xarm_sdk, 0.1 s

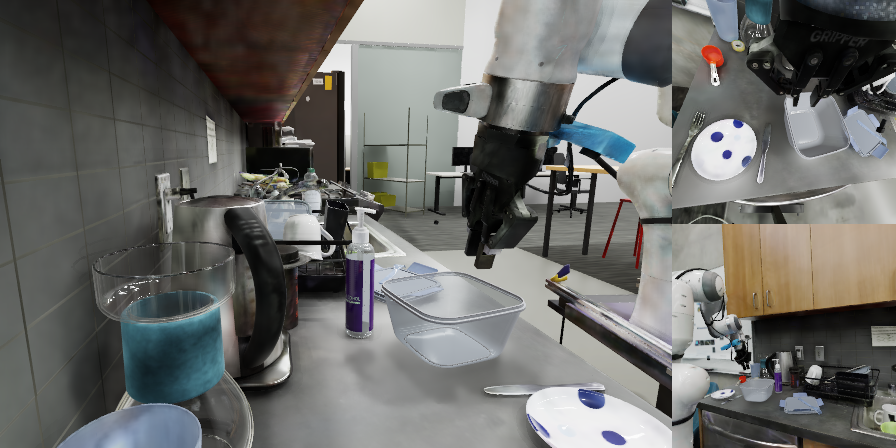R 498 242 174, 6 -28 -96, 10 -95 29, 28. Camera 701 722 304, -4 -98 -19, -100 4 0
arm.set_servo_cartesian([497.7, 241.5, 173.8, 163.4, -1.5, 6.2])
arm.set_gripper_position(265)

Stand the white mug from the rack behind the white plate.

arm.set_servo_cartesian([503.9, 151.1, 188.2, 172.2, -6.5, 9.0])
arm.set_gripper_position(339)
